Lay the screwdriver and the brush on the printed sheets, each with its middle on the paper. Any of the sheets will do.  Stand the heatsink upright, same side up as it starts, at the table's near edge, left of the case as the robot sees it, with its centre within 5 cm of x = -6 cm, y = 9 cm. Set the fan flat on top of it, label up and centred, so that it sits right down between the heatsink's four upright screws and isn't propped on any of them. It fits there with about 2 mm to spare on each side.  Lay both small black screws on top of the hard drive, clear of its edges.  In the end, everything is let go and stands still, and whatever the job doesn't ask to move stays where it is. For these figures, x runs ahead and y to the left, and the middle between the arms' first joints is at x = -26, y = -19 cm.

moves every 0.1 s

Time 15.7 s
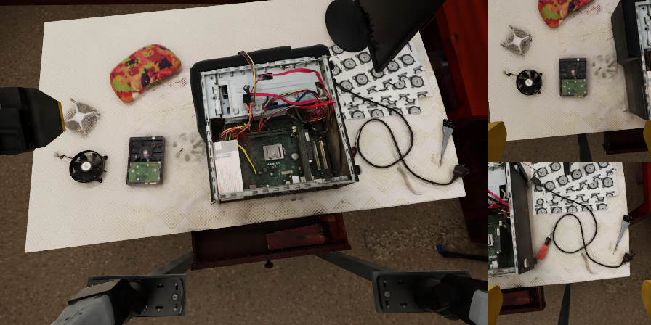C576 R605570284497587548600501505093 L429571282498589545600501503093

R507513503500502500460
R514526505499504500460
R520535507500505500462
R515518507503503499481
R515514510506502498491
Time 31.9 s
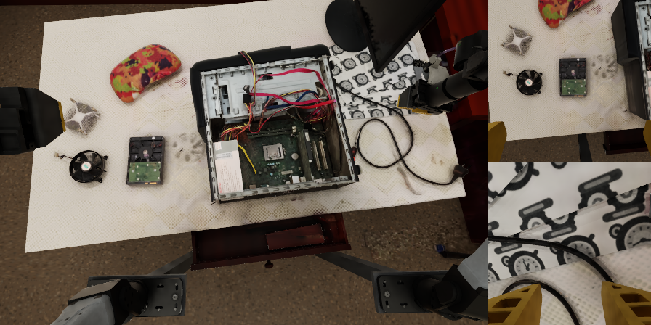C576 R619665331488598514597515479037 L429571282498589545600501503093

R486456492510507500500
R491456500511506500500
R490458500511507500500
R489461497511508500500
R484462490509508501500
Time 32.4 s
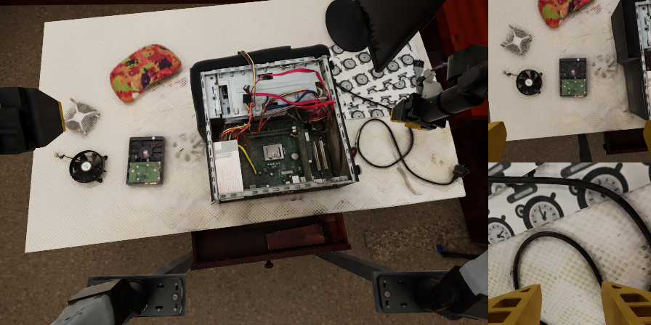C576 R610663318484598510595518474037 L429571282498589545600501503093

R488463498510507500500
R489463499511507501500
R488465496510507501500
R484466489509508502500
R487467497510507501500
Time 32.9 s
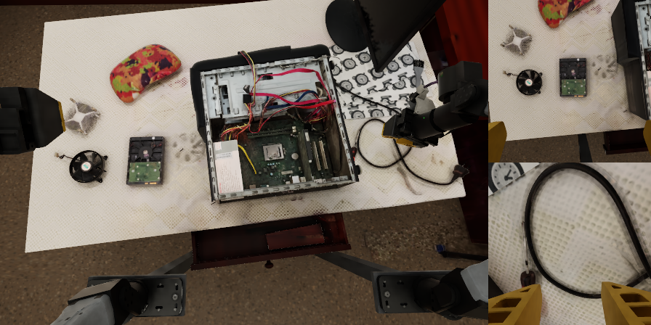C576 R601661306480598506592521468037 L429571282498589545600501503093

R486469497510507501500
R485471495509507502500
R482471489508508502500
R486472496509507502500
R485479499509507502500
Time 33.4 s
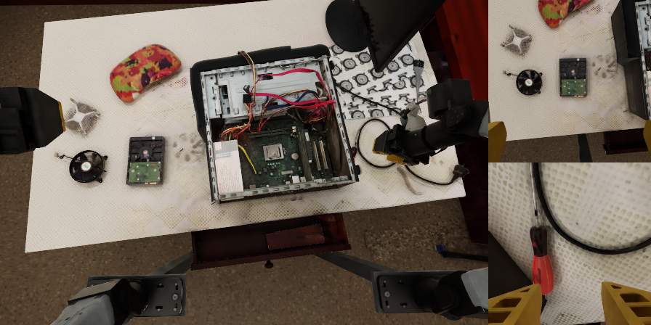C576 R592659295476597503590524464037 L429571282498589545600501503093

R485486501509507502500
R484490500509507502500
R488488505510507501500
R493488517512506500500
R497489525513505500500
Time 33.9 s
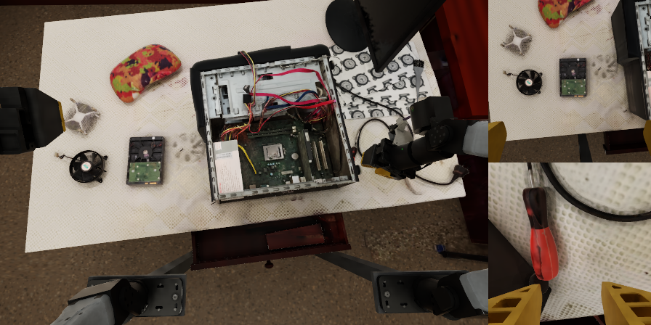C576 R586663288473596500588525460037 L429571282498589545600501503093

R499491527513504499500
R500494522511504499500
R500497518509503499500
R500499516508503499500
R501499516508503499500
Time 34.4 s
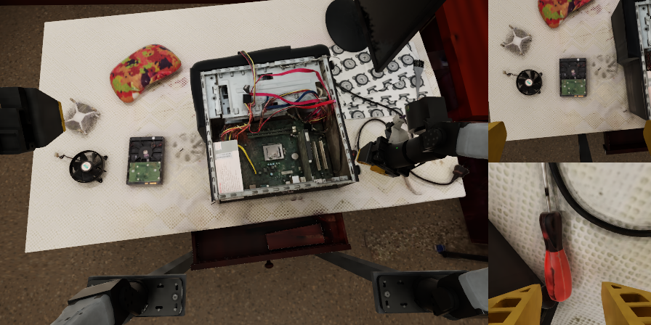C576 R584666290473596504588527460037 L429571282498589545600501503093

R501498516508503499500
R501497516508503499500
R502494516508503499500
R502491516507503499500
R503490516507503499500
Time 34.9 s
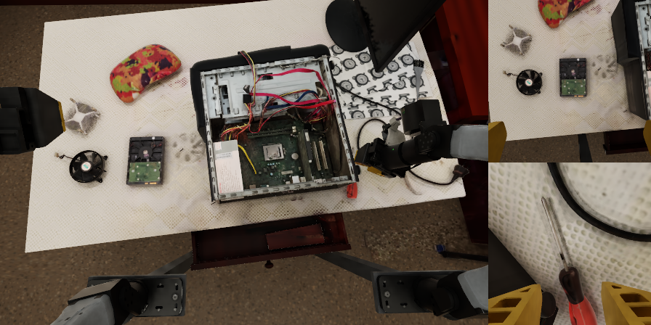C576 R583668290473596505588527460037 L429571282498589545600501503093

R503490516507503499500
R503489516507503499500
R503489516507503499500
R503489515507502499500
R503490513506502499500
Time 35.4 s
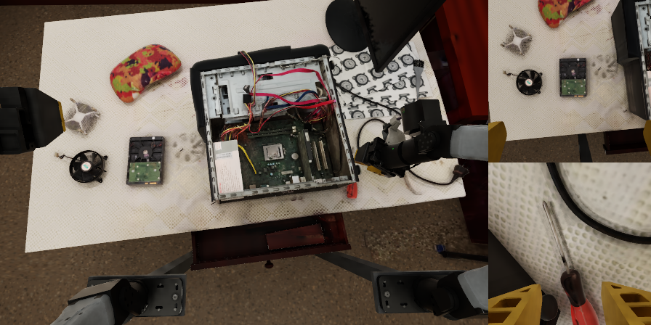C576 R583668291473596506587527459037 L429571282498589545600501503093

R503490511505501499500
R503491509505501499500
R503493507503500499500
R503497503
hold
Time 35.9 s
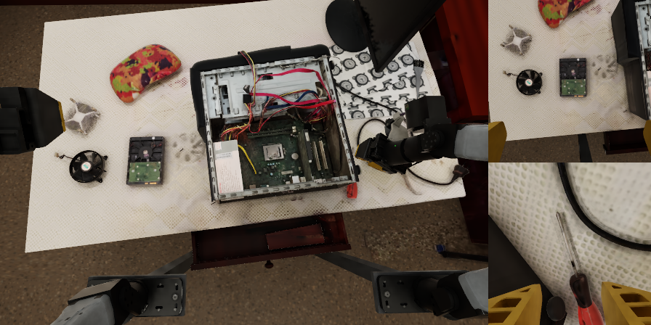C576 R583665293473596511587529459037 L429571282498589545600501503093

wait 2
R502498486507499496500
R504495472514497493500
R504495472513497493500
R502495475516496492500
R501495479520495491500
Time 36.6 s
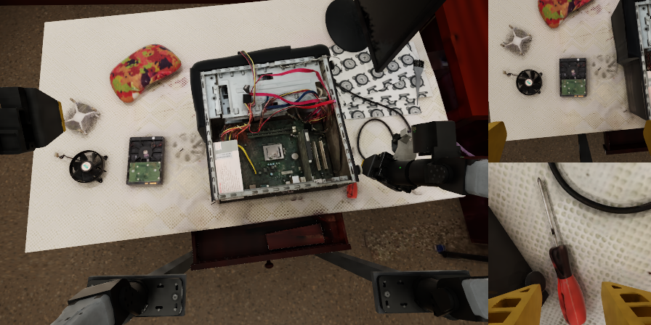C576 R585663281479595522589528464037 L429571282498589545600501503093

R501497476518495492500
R498498482519495491500
R496499490520496491500
R494500488519496492500
R498498497515500494500
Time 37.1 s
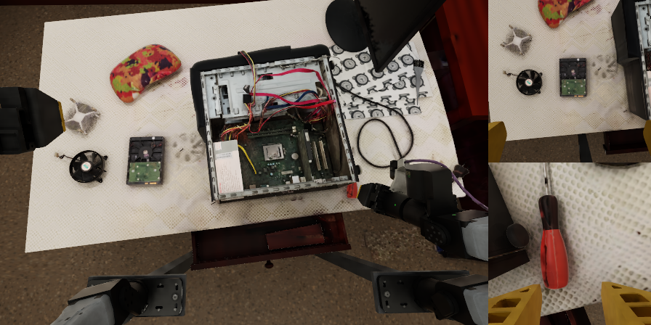C576 R583664269486592537594524477037 L429571282498589545600501503093

R497498504514501496500
R495498506514501496500
R494501500512501497500
R496503498509502497500
R497504498508502497500
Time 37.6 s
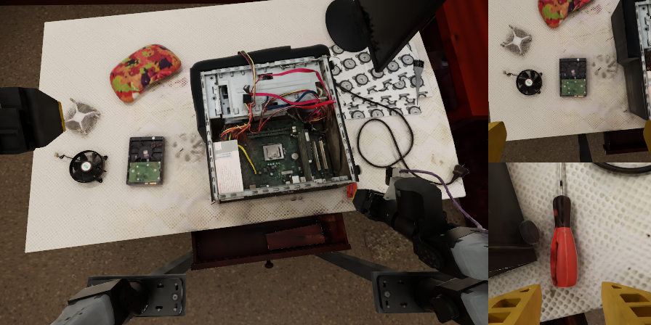C576 R580664268489587548596522483037 L429571282498589545600501503093

R497503498508502497500
R498504497508502497500
R499503498507503497500
R501501500506503498500
R502499502505503499500
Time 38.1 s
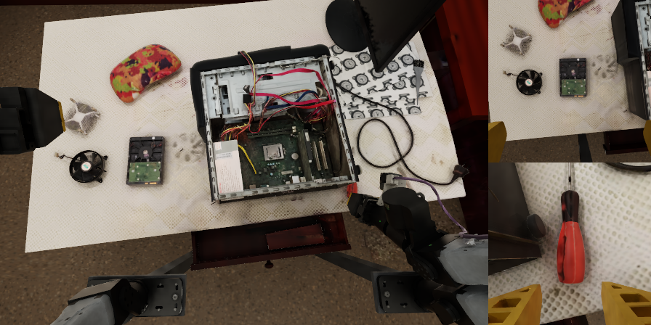C576 R578665268491584554597521485037 L429571282498589545600501503093

R504500501503503499500
R504502497
R504503496
R504504495
R504503496
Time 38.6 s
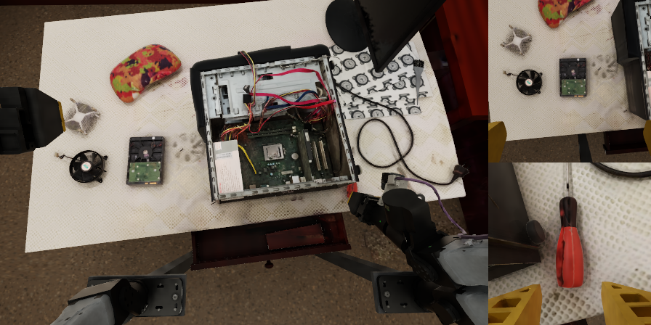C576 R579665268492583555596520483037 L429571282498589545600501503093

R502502498
hold
hold
hold
hold
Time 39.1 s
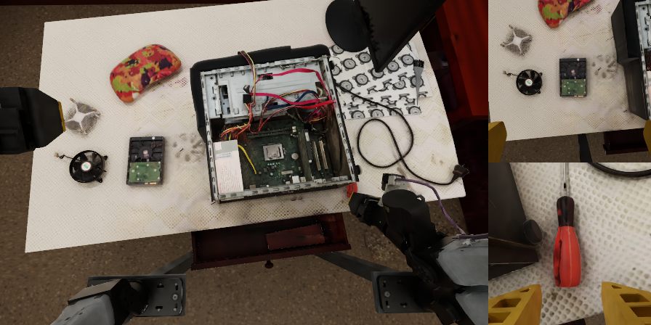C576 R579665268493582556596520483037 L429571282498589545600501503093

hold
R498506500
R496510501
R494513505
R492510512502500502500
R491503517504500503500
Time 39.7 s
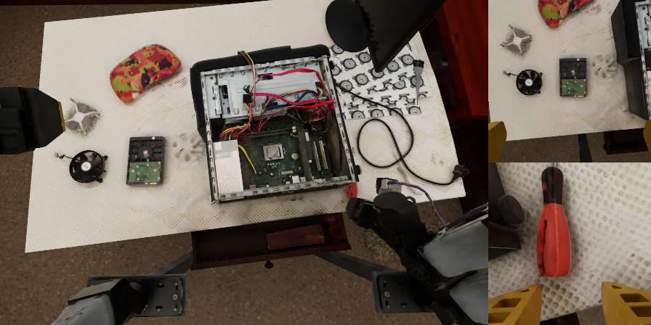C576 R579671265495586551597516482037 L429571282498589545600501503093

R491500520506500504500
R492500518505500503500
R494504515503500503500
R494504515503500502500
R495504514503500502500
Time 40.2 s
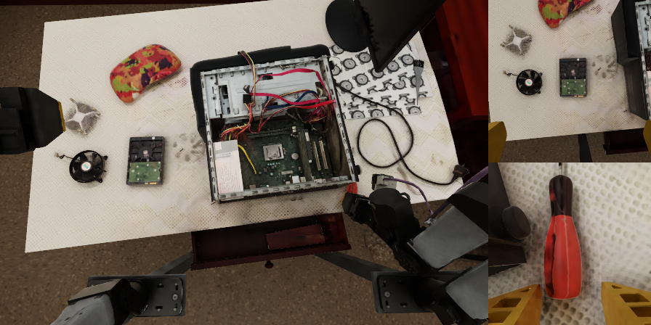C576 R578673268494584553597518483037 L429571282498589545600501503093

R495502513503499502500
R496501512502499502500
R496501511502499502500
R496501509502499502493
R496501507501498501493
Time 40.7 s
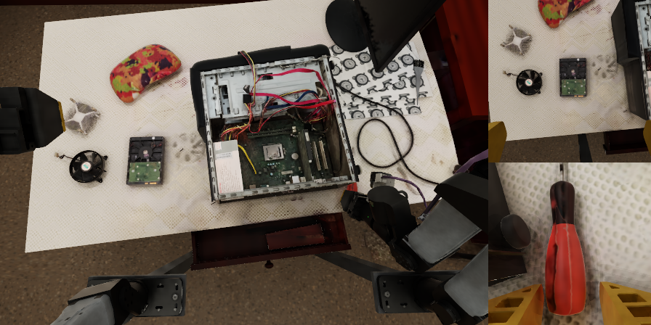C576 R577674270494583555596519482033 L429571282498589545600501503093

R496500506
R496499506
R496499506
R496499506
R497499505500498501468
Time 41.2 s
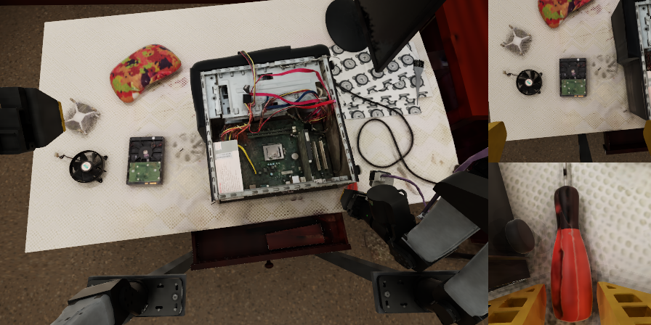C576 R577674271493583556597520483028 L429571282498589545600501503093

R498500502500499501468
R499500500499499501475
R499500499499499501475
R499500499499499500475
hold
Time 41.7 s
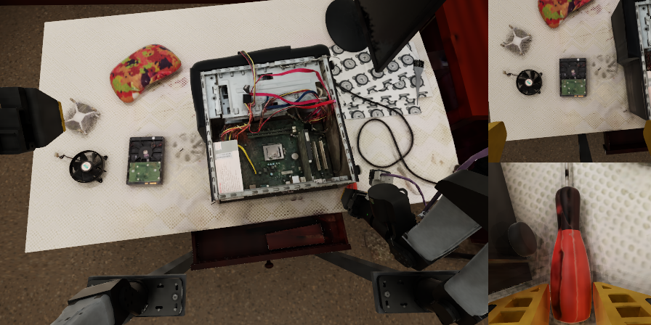C576 R577674272492583556597520484025 L429571282498589545600501503093

hold
hold
hold
hold
hold
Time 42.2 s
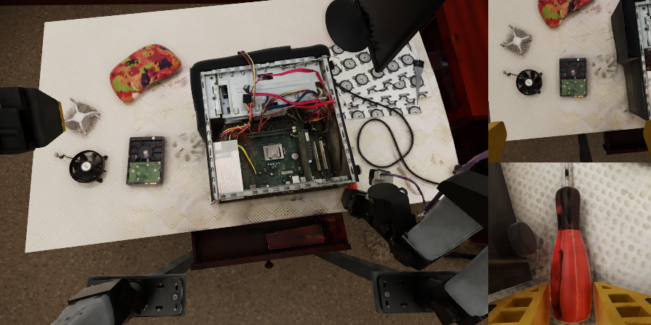C576 R577674272493583555597520484025 L429571282498589545600501503093

hold
hold
R505490499
R510479498
R522469508
R534467515
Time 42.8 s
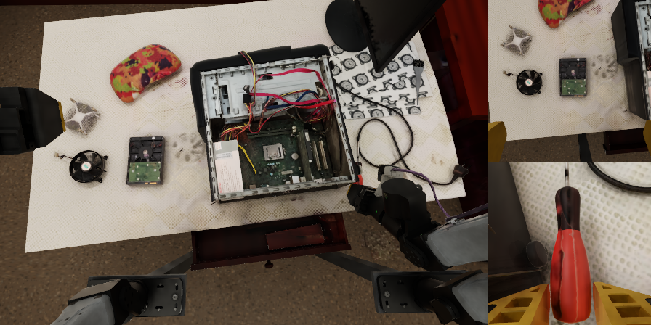C576 R580665275491581558596523483025 L429571282498589545600501503093

R537478519497498497490
R530488518494494497490
R523494519493491498490
R519496524495491499490
R517494531498492499490
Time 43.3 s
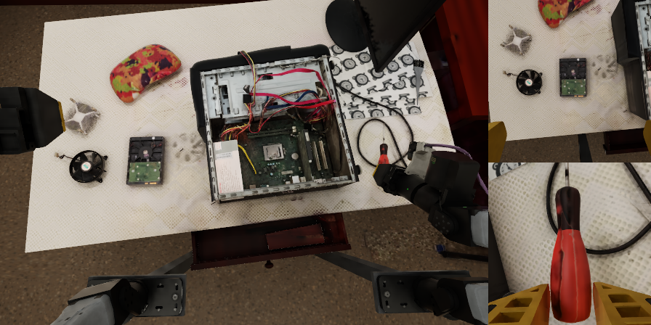C576 R594658286493582556596521481025 L429571282498589545600501503093

R516495536499493499490
R516501537498494500490
R516505537498495500490
R516506537498496500490
R515506538499496500490
